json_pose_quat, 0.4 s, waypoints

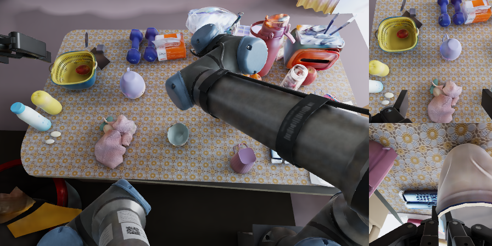R 426 -194 128, -23 -53 -81, 97 -22 -13, 8. L 375 340 429, 47 -2 -88, 2 -100 3, 88. Camera 79 -8 753, 43 5 -90, 4 -100 -3
{"right": {"position": [0.426, -0.194, 0.128], "rotation": [0.139, 0.732, 0.610, -0.271], "gripper": 0.008}, "left": {"position": [0.375, 0.340, 0.429], "rotation": [0.012, 0.970, 0.011, 0.244], "gripper": 0.088}}

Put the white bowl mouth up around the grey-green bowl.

{"right": {"position": [0.428, -0.190, 0.135], "rotation": [0.140, 0.731, 0.610, -0.271], "gripper": 0.024}, "left": {"position": [0.376, 0.285, 0.355], "rotation": [0.037, 0.982, -0.022, 0.184], "gripper": 0.071}}
